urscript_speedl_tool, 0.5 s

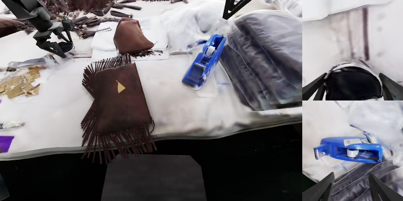R 215 134 367, -11 99 8, 56 -1 83, 54. L -366 308 448, 18 98 5, -4 6 -100, 82. Base. Camera 336, 0 86 52, 100 0 0

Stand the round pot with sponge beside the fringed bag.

speedl(in_tool([0.000, 0.000, 0.000, 0.00, 0.00, 0.00]), a=5) # right
rq_move(114) # right
speedl(in_tool([0.062, 0.027, -0.086, 0.00, 0.02, -0.01]), a=5) # left
rq_move(72) # left
set_base([0.000, 0.000, -0.002])
